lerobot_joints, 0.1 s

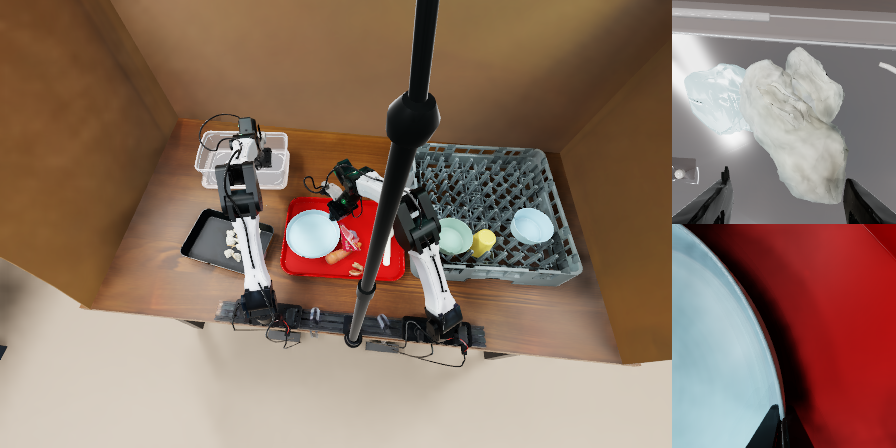R joints 36 136 104 -48 -23 -9, 354 92 26, -12 42 -90, 70 -60 -37, 3. L joints 16 139 112 -38 3 7, 554 381 44, 43 5 -90, 14 -99 1, 53. Camera -178 43 992, 47 3 -88, 9 -100 1
{"right_j1.pos": 35.6, "right_j2.pos": 136.3, "right_j3.pos": 104.1, "right_j4.pos": -48.1, "right_j5.pos": -23.2, "right_j6.pos": -9.3, "right_grip.pos": 3, "left_j1.pos": 15.6, "left_j2.pos": 139.4, "left_j3.pos": 111.9, "left_j4.pos": -38.1, "left_j5.pos": 3.4, "left_j6.pos": 6.8, "left_grip.pos": 55}

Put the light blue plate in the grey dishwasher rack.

{"right_j1.pos": 35.6, "right_j2.pos": 136.3, "right_j3.pos": 104.1, "right_j4.pos": -48.1, "right_j5.pos": -23.1, "right_j6.pos": -9.3, "right_grip.pos": 0, "left_j1.pos": 15.4, "left_j2.pos": 136.9, "left_j3.pos": 123.3, "left_j4.pos": -50.2, "left_j5.pos": 2.9, "left_j6.pos": 6.9, "left_grip.pos": 56}
